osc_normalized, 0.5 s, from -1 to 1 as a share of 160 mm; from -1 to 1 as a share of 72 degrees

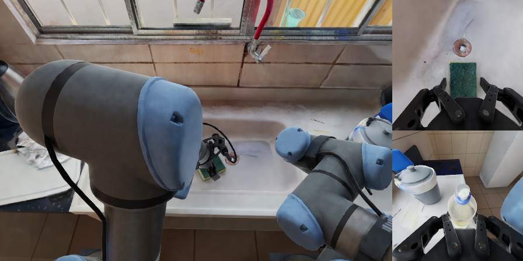R 250 -417 242, -7 -76 -65, -100 9 0, 54. L 392 -41 26, 16 -30 -94, -89 -46 0, 87. Camera 44 16 846, 53 1 -85, 2 -100 0

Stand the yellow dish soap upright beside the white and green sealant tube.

[0.103, 0.115, 0.271, -0.001, 0.001, 0.058, 0.71, -0.008, 0.031, 0.675, 0.000, 0.000, 0.000, -0.99]
